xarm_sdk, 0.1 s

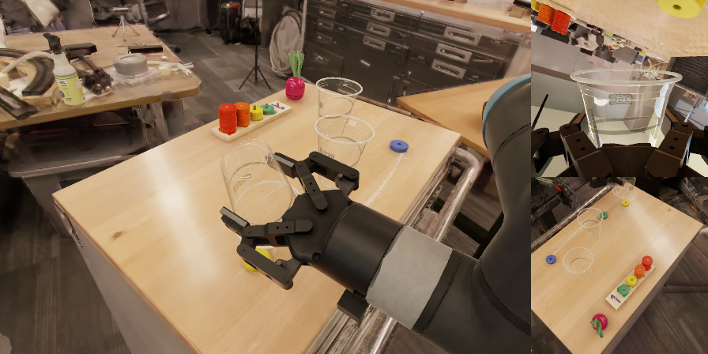R 516 239 122, 100 4 -1, -4 92 -39, 74. Camera 332 437 349, 51 -60 -61, -75 -66 4
arm.set_servo_cartesian([515.7, 238.7, 122.5, -90.9, 66.9, -88.6])
arm.set_gripper_position(737)

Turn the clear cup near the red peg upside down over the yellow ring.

arm.set_servo_cartesian([515.0, 239.6, 114.1, -89.0, 86.9, -86.6])
arm.set_gripper_position(740)
